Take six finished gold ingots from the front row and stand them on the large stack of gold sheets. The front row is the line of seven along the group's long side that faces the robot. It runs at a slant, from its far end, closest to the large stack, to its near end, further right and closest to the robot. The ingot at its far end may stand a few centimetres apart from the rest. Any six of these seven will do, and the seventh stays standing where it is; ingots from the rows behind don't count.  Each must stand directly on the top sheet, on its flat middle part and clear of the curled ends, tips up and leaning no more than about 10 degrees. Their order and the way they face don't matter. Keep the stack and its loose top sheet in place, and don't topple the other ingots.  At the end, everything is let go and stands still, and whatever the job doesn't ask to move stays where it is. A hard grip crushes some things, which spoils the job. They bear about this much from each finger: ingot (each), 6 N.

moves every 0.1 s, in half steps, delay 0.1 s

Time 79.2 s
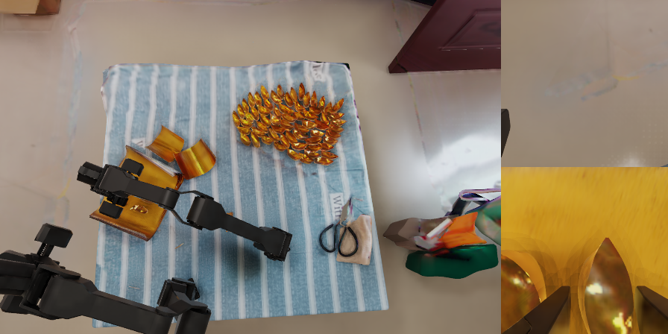C574 R395761306473596510538501593029 L369694252428565527536500593086

R500472500
R504474500
R506470501
R510470499
R511470505
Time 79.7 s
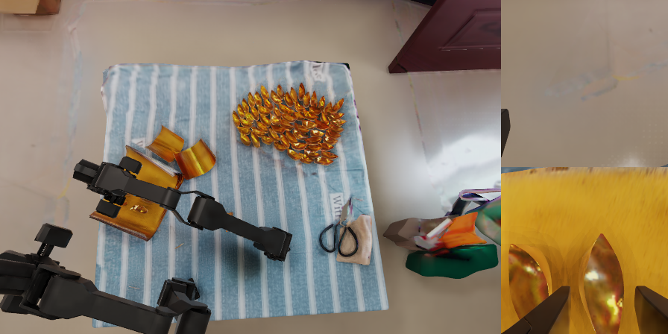C574 R396755306473596510538501593029 L369694252428565527536500593086

R512472503
R506482501
R510484501
R518482502
R524480501
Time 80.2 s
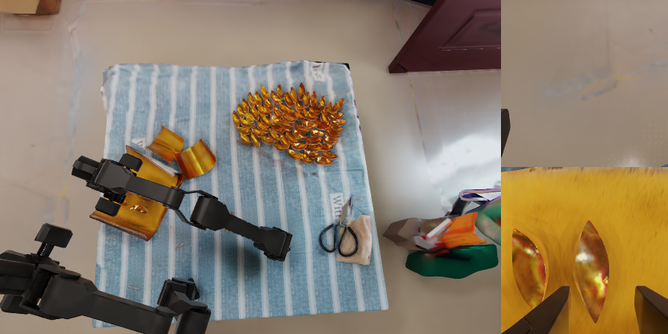C574 R398749306473596510538501592029 L369694252428565527536500593086

R523480504
R523480504
R514488502
R506496499
hold
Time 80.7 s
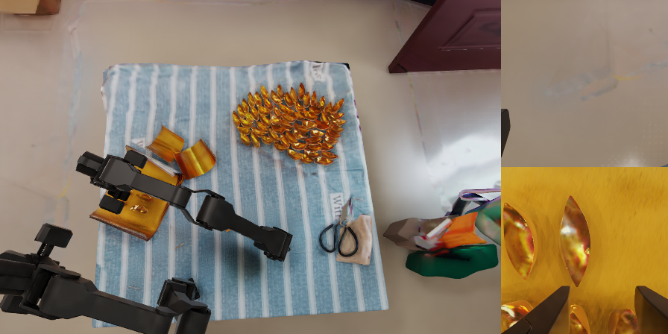C574 R403745307473596510538501592029 L369694252428565527536500593086

hold
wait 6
R507500509
R526502537500504500500
R554502571500510500500
R585504601500516500500
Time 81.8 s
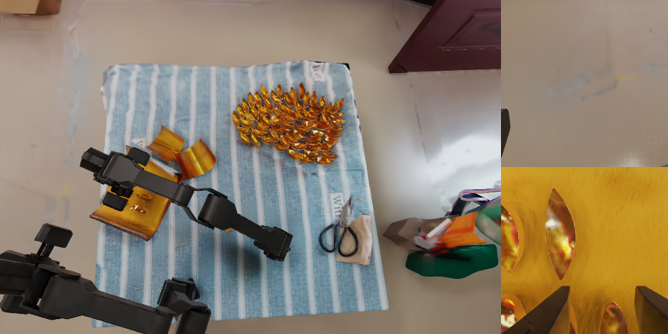C574 R406745311473596510540501592029 L369694252428565527536500593086

R615506618500520498500
R642510625500522498500
R666512619500524500500
R684514605500524502500
R696518583500524500500
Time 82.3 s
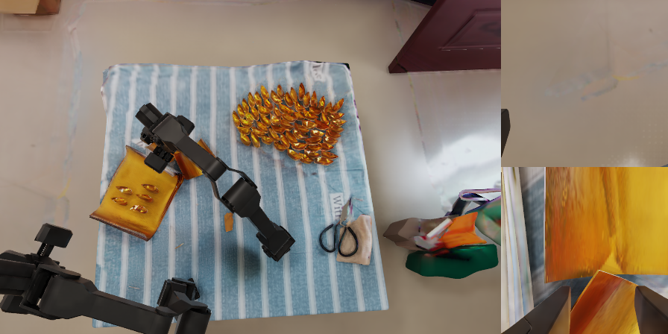C574 R440747340476596514556502583029 L369694252428565527536500593086

R696520561500526500500
R687518538502526500500
R671520516502522502500
R647520500502520502500
R618518489500516502500
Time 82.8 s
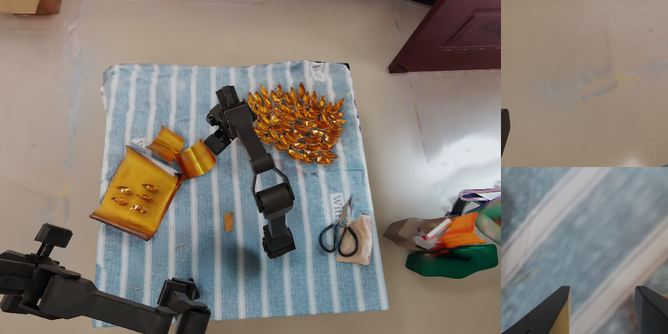C574 R485751351478596519572503569029 L369694252428565527536500593086

R585512489500512500500
R551508492500508500500
R518504496
hold
hold
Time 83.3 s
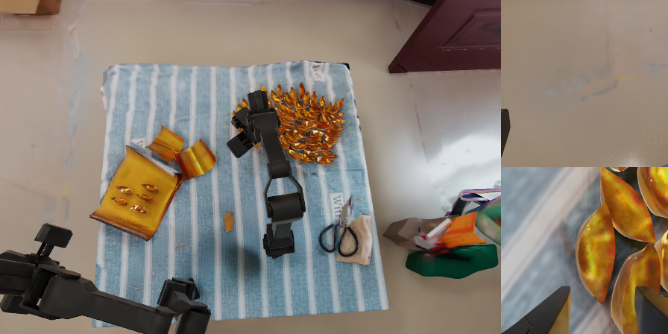C574 R500753349478595521577503563029 L369694252428565527536500593086

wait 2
R495506507
R489514513
R487522513500502500500
R487524513
R489524513500504500500
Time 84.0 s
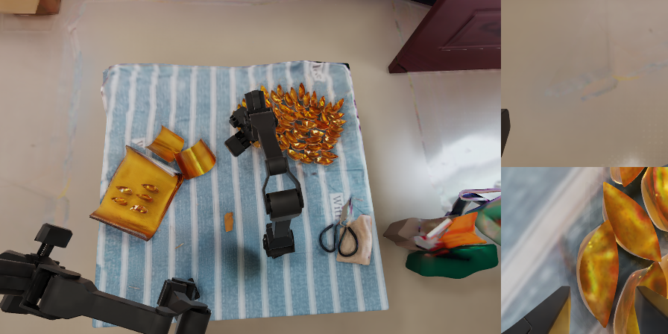C574 R498756351478595522577503563029 L369694252428564527536500593086

R489526511
R495528509
R496530504
R498524502
R500522500
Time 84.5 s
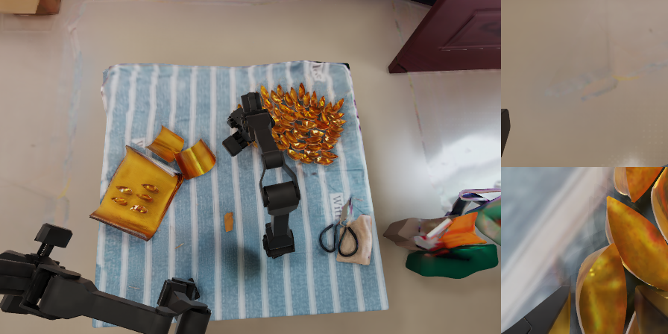C574 R496762353479595522578503562029 L369694252428564527536500593086

R502514498500500498490
R500504500500500498490
hold
hold
hold
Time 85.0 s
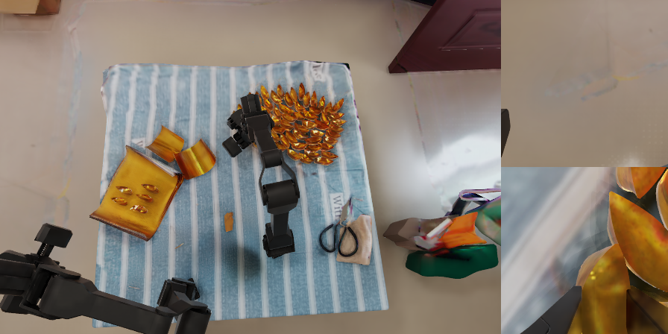C574 R496764353479595522578503562019 L369694252428564527536500593086

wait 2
R500490500
R500476500
R500476500
R500474500
R500472500
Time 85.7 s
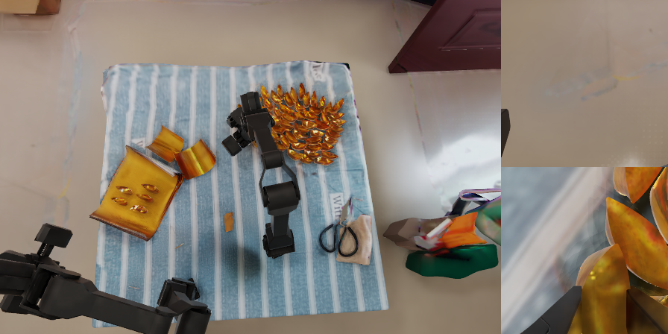C574 R496761353479595522578503562019 L369694252428565527536500593086

R500468500
R500468500
R500472500
R500472500
R502470500
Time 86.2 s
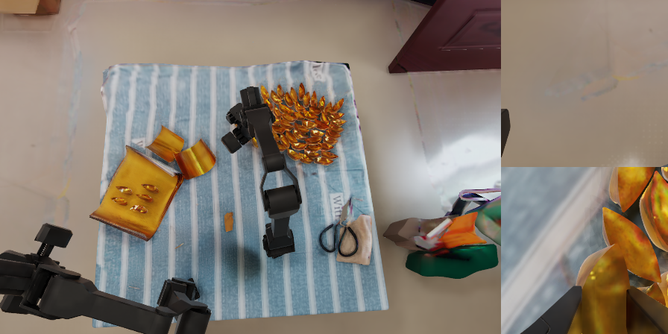C574 R496754353479595522578503562019 L369694252428565527536500593086

R500468500
R498468500
R500474500
R500486500
R500496500
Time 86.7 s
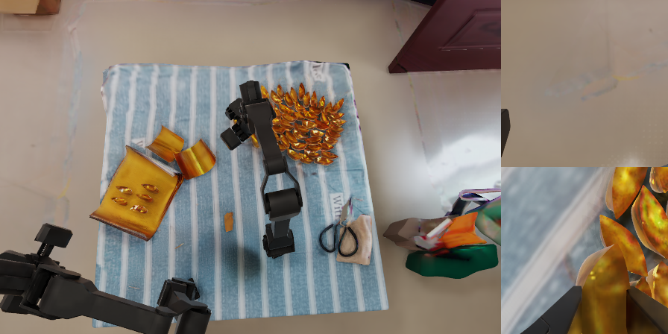C574 R496747353479595522578503562019 L369694252428565527536500593086

R500498500
hold
hold
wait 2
R490498501
R466498504500494500500
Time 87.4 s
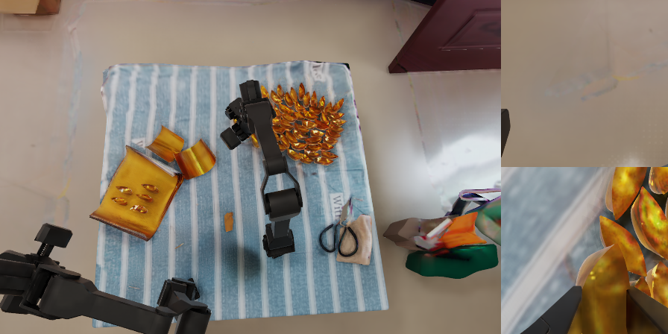C574 R496746354479595522578503562019 L369694252428564527536500593086

R430494506500488500500
R394492505498482500500
R363488499498480500500
R337488483500476500500
R319490463500472500500
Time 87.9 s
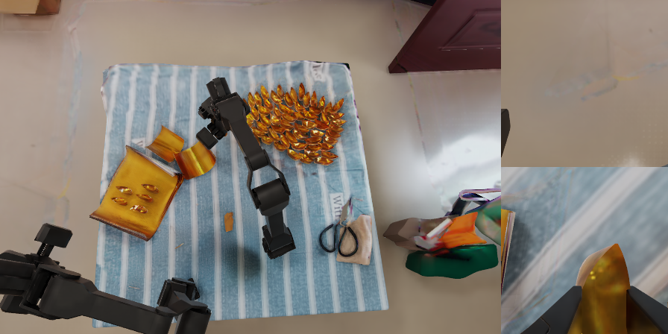C574 R472745354477595519569503572019 L369694252428564527536500593086

R313494442500472500500
R312496420500470498500
R323498405500472498500
R337498391500474500500
R363500390500476502500
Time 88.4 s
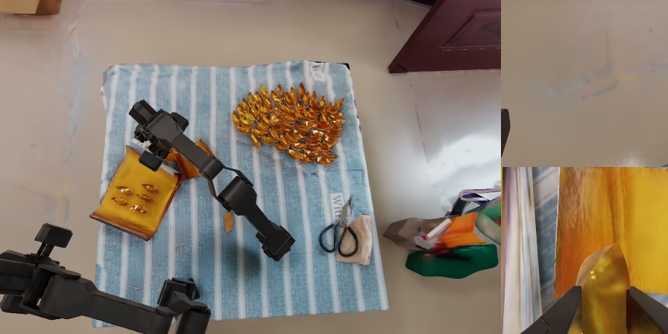C574 R427744335474596513549502587019 L369694252428565527536500593086

R391500401500480502500
R421500420500486500500
R454502451500492500500
R484502480
hold
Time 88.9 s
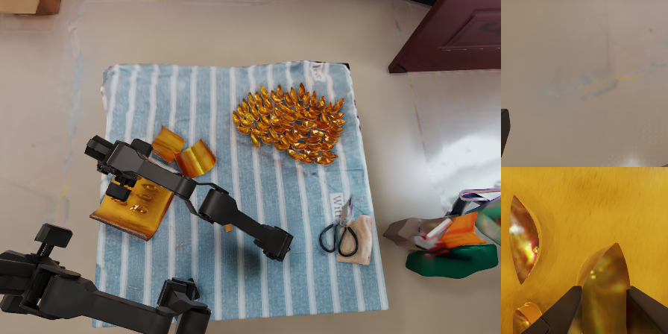C574 R406744316472596509538502593019 L369694252428565527536500593086

hold
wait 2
R494508499
R486516500
R481520496
R482520500
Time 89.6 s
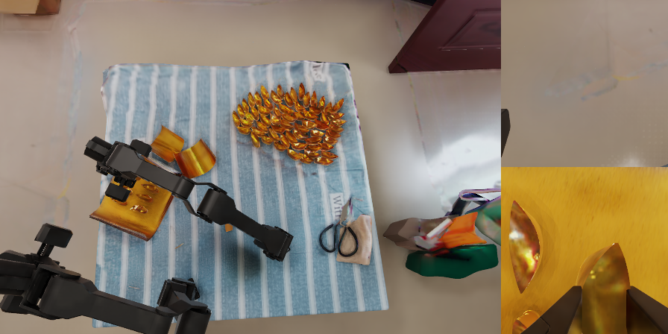C574 R405747316472596509537502593019 L369694252428565527536500593086

R482520500
R482518498
R486522498
R486518500
R492514501
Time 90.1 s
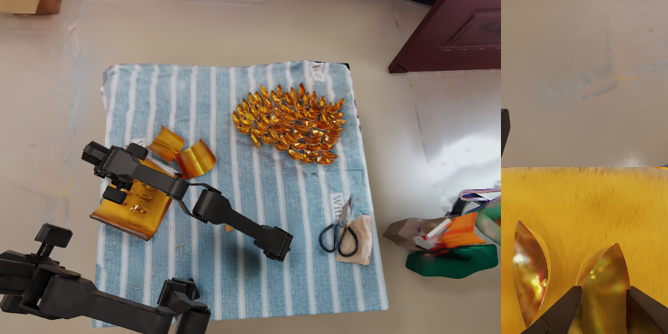C574 R401752315472596509537502593019 L369694252428565527536500593086

R492512501
R492514501
R492514501
R496510502
R498508500
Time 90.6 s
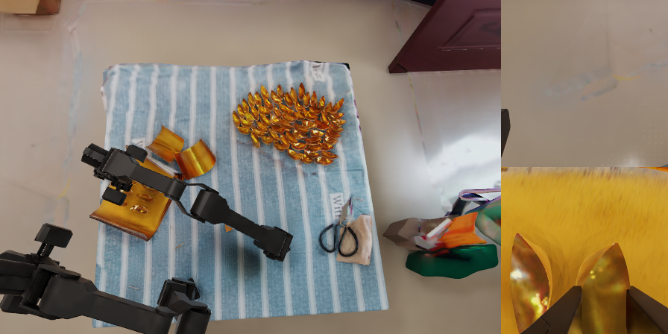C574 R399755315472596509537502593019 L369694252428565527536500593086

R498512498
R496512498
R498512500
R498506500
R500510500
